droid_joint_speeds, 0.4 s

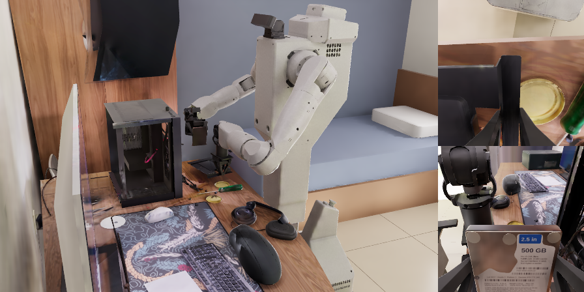R joints 25 -60 1 111 -44 10 66, 363 -244 208, 7 98 -18, 100 -7 0, 70. L joints 47 24 -92 -111 -44 10 87, 301 -90 52, 0 0 -100, -18 98 0, 17. Camera 976 1695 883, -33 -88 -34, -94 35 0

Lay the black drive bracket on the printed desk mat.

[0.00, 0.00, 0.00, 0.00, 0.00, 0.00, 0.00, 0.67, 0.19, 0.58, 0.04, -0.42, 0.23, -0.10, -0.06, 0.89]
